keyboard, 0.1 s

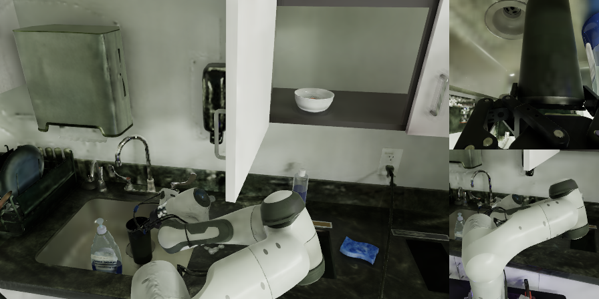R -318 819 978, -72 62 30, -42 -5 -91, 86. Camera 835, 0 45 89, 100 0 0

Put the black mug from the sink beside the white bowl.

> d7 r6 s1 e1 x40
